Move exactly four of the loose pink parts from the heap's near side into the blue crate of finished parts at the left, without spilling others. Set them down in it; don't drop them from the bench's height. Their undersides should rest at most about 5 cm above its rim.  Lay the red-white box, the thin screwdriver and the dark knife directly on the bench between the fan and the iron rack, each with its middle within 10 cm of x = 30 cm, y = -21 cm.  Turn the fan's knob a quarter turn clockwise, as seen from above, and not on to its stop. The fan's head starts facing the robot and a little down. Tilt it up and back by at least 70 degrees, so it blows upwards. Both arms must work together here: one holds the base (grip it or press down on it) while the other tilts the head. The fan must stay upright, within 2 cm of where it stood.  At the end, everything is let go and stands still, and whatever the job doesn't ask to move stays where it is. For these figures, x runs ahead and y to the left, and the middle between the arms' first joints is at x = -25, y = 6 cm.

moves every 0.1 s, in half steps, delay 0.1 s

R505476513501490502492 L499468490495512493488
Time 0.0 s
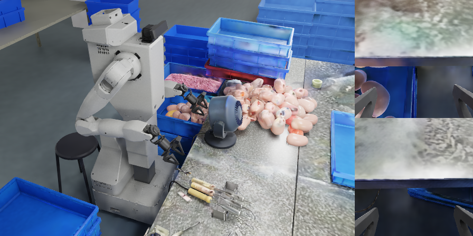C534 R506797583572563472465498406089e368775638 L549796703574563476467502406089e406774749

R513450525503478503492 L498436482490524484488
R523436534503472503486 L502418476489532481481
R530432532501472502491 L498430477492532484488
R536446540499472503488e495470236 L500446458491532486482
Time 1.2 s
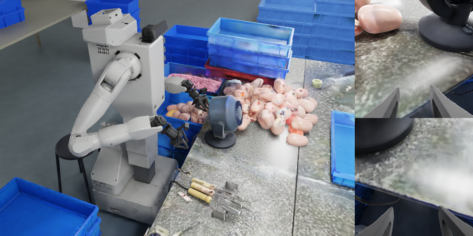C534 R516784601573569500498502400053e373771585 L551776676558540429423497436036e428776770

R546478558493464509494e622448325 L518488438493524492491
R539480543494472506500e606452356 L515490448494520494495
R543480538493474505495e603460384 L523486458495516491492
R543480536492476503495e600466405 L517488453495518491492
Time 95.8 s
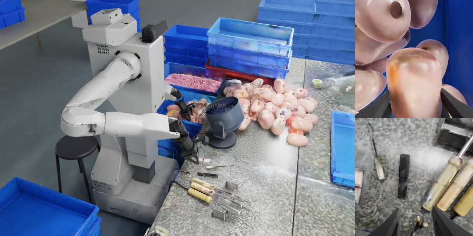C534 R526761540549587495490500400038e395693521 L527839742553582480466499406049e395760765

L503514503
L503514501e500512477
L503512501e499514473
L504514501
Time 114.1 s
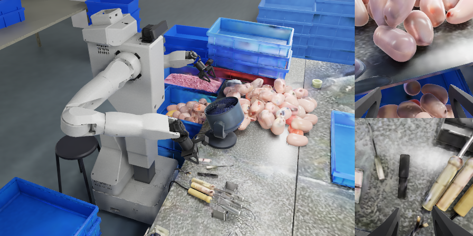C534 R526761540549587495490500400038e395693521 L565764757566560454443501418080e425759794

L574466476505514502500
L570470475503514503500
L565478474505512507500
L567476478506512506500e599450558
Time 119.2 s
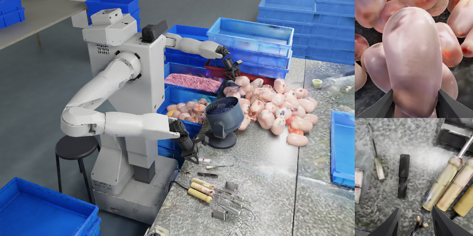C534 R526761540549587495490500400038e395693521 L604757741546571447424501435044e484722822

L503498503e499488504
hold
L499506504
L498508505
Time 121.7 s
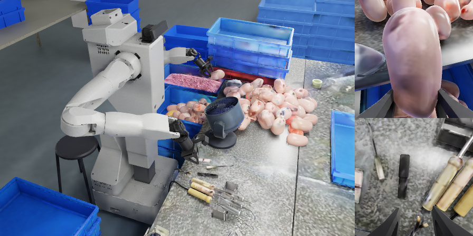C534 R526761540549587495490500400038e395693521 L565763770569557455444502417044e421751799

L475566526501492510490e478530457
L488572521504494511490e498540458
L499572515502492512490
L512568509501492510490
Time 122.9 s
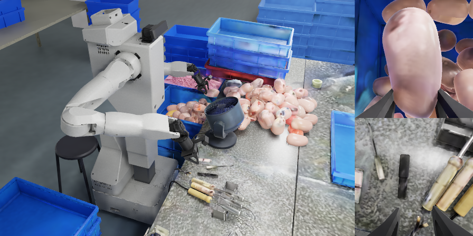C534 R526761540549587495490500400038e395693521 L559808784557578474458500409044e421762788

L507550495
L506540492497500503490
L504524492
L506516492
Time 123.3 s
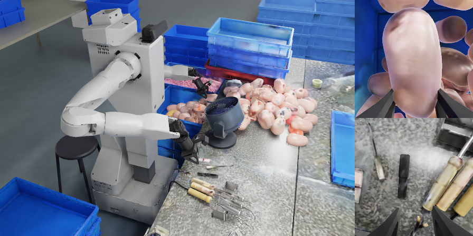C534 R526761540549587495490500400038e395693521 L559818785553581475458500409044e423764787

L508516493500500500490
L508518493
L507514491501500502490
L507510491
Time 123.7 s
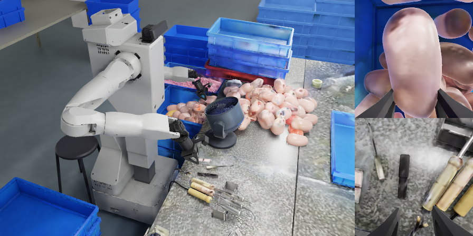C534 R526761540549587495490500400038e395693521 L558822786552582476458500409044e423765786

L508512493e511518483
L507514491e510518481
L509512488
L508504487
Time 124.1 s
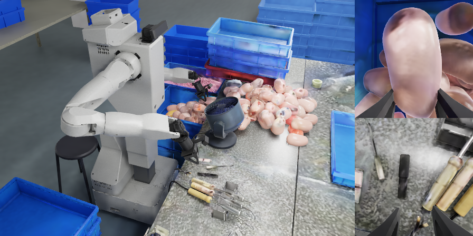C534 R526761540549587495490500400038e395693521 L558824786552583478458502409044e423766785

L509498488
L511494490
L511494490
L511494490
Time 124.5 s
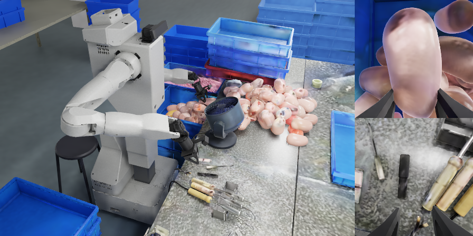C534 R526761540549587495490500400038e395693521 L558826786552583477459501409043e423766784

L507496491
L504498494
L501500496
hold
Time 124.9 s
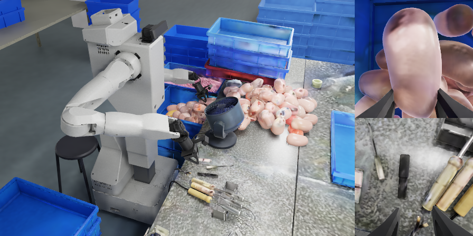C534 R526761540549587495490500400038e395693521 L559825785552582476458500409043e424767783

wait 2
L500506500
L500512500
L500514500
L501516502
L501516502
L501514504
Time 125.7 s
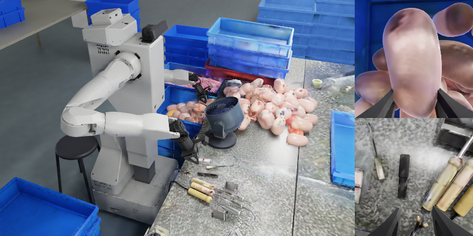C534 R526761540549587495490500400038e395693521 L559827784552582476458499409043e424767783

L499514504
L501514504
L499516504
L501516502
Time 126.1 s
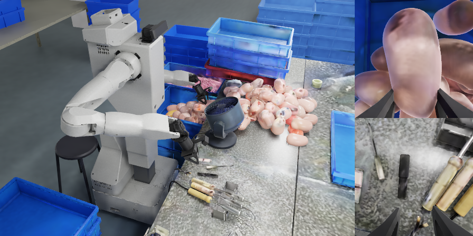C534 R526761540549587495490500400038e395693521 L559829784552582476458500409043e425768783

L501514504e506510487
L499514504e504510488
L499514503
L497520503
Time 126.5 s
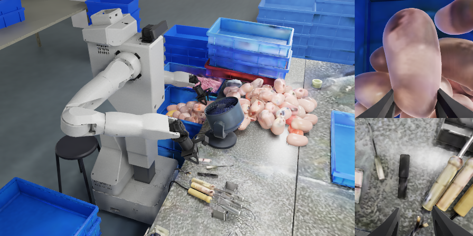C534 R526761540549587495490500400038e395693521 L560831784553582476458500409043e426769781

L497520503
L494522502
L500500500500500500490
L500500500
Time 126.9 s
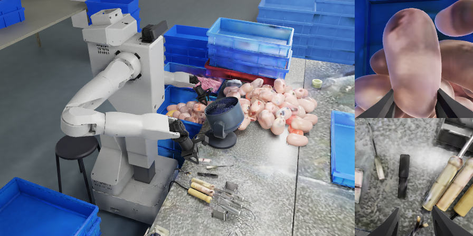C534 R526761540549587495490500400038e395693521 L561832784554581475458500409043e426770781

L499504503
L497506503
L497506503501500502522
L496506501501500502522
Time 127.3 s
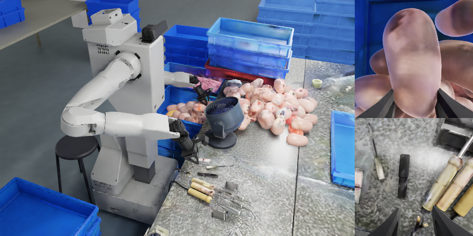C534 R526761540549587495490500400038e395693521 L561832784554581475458500409045e426770781

L496506501501500502517
L492508496
L492506496
L495506498
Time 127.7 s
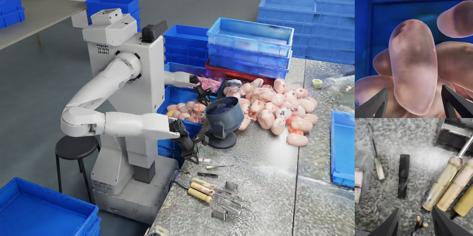C534 R526761540549587495490500400038e395693521 L562832785554581476458501409062e426770781

L495504498
L484474504
L476444509
L470416511501500496500
L465414521502496495500
L466408495499496490500
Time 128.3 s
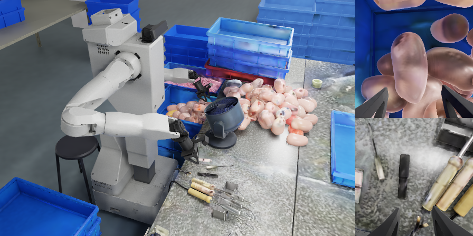C534 R526761540549587495490500400038e395693521 L559819784555579474457500410063e423768781

L472400474494494483500e447502458
L476392464493494479500e451512439
L476394464491492480500
L483392464492492477500
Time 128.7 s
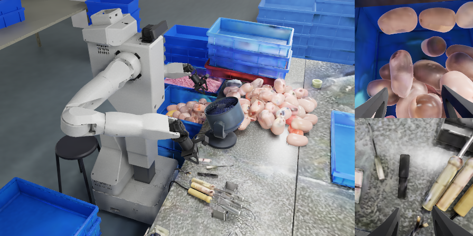C534 R526761540549587495490500400038e395693521 L555799778564571472459500409063e414767775

L485388463492492477500
L494400460493492479500
L505408456495490480500
L524426449496490484507e521538441
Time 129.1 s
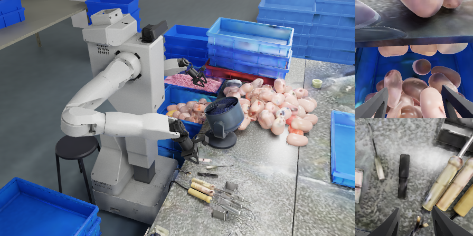C534 R526761540549587495490500400038e395693521 L552779768574561470462500407063e409770765

L540436441496490484507e541546443
L553454441497490486508
L555470451499490490505
L538482476500492494500
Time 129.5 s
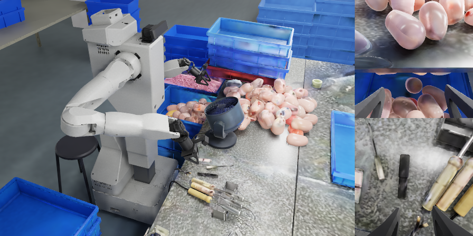C534 R526761540549587495490500400038e395693521 L559770755579554472467500406071e415777756

L538488476501492496505
L545494471503488497505e542520487
L558494454501490496507e555526480
L560490453498492494505
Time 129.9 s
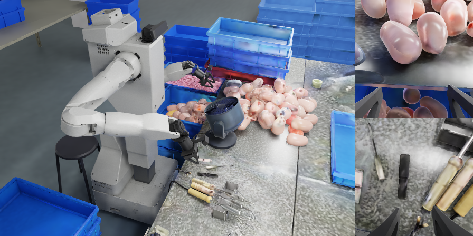C534 R526761540549587495490500400038e395693521 L567770747581553476472500404077e423782751

L556490467501492496508
L549492472502492495506
L539494480501492496500
L524494496501492497500
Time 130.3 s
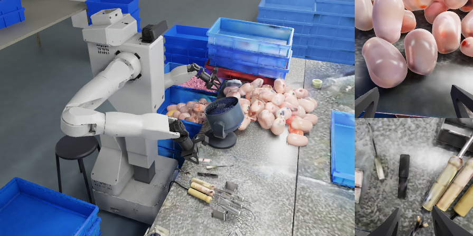C534 R526761540549587495490500400038e395693521 L576769738583551478474500403085e432786746

L518496498501494497505e514498527
L518498496502494499505e512492551
L517500494
L515498505506496500500
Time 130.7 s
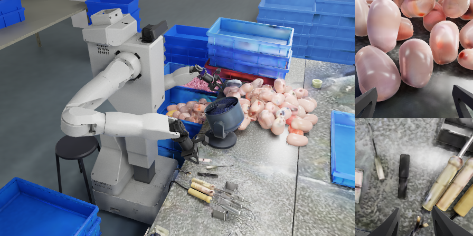C534 R526761540549587495490500400038e395693521 L580767734584549479477498403088e436786748

L511504507504496501500
L508506499e506500506
L509504501
L513502500502494499500
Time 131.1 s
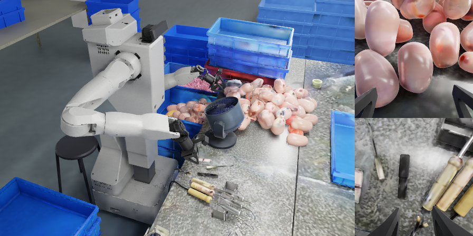C534 R526761540549587495490500400038e395693521 L582768733584550480477500403088e438786753

L508500506e506500504
L505496509
L506494511
L507494513
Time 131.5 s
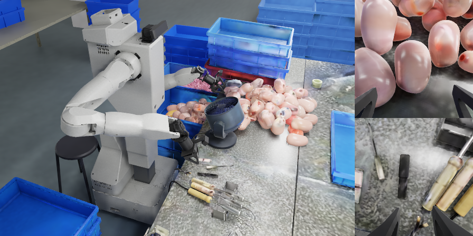C534 R526761540549587495490500400038e395693521 L582769731584551481478500402088e439786754

L506494511
L504494511
L503496508
L502498506
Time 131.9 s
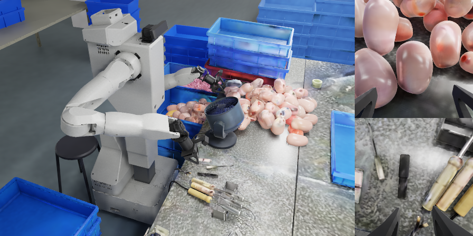C534 R526761540549587495490500400038e395693521 L583769732584551482479500402088e439786754

L501498504
hold
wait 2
L512508498511508502500
L524516496525516504500
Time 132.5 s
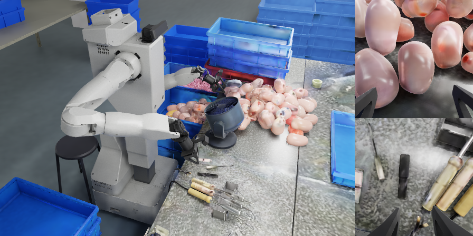C534 R526761540549587495490500400038e395693521 L583769733584551483479501402088e440785756

L531522493534522507500e561450646
L532526495537524508500e573432661
L534534494541526509500e585418667
L540540492545528512500e601402670
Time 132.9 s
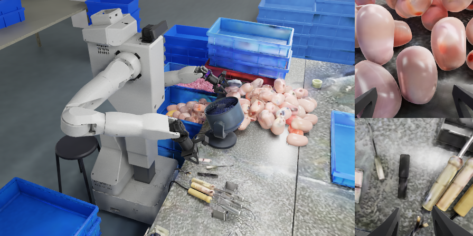C534 R526761540549587495490500400038e395693521 L588770731582554482471514405088e448780772

L542544493539524509500e597412641
L547546494532520507500e592422616
L547548496525514506500e584436587
L548542498517508505500e573452561
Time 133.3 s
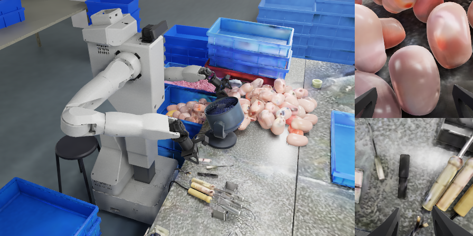C534 R526761540549587495490500400038e395693521 L593776729578560483461525411088e457772787

L535524502510504503460e548472534
L515514507505502502460
L499510504503500501460
L498508505502498499463
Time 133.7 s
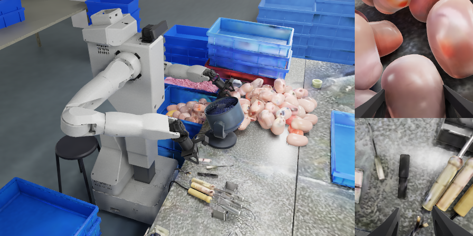C534 R526761540549587495490500400038e395693521 L598779729577562483457529414063e466766794

L498508505502498499463
L498508505503498501463
L493488505490490501490
L489468506477482502490
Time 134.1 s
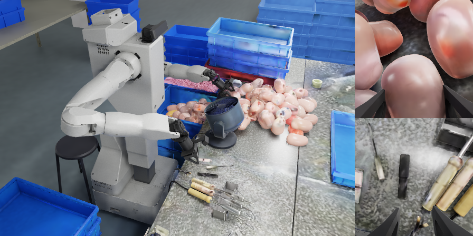C534 R526761540549587495490500400038e395693521 L598779729577562483458529414062e465767793

L486456503469476503490
L488450496468478499490e485522471
L488440490467482497490
L493432498470480494490
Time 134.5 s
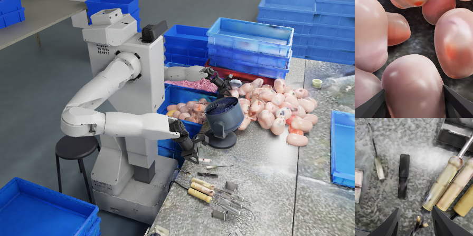C534 R526761540549587495490500400038e395693521 L595774731577562484472511405062e461773786

L495456493480488497490e498512484
L498480482489500498490e505498502
L503484490
L504484499
